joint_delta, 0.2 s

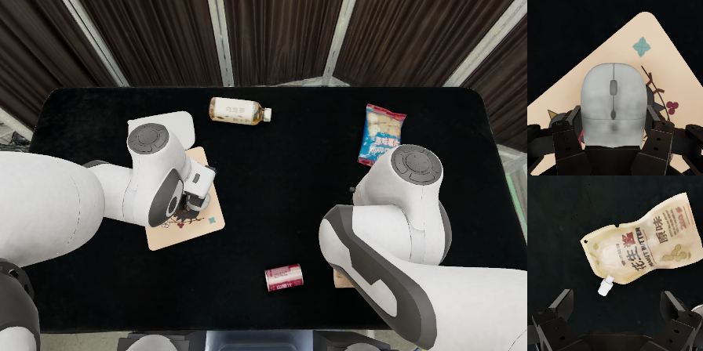R joints 1 -18 5 -165 3 148 67, 344 -218 129, 0 0 -100, -95 32 0, 85. L joints 5 7 -12 -154 4 160 52, 411 195 56, 1 0 -100, -95 31 -1, 57. Camera 159 -11 857, 37 1 -93, 4 -100 0

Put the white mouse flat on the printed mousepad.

L531528524519501507555460
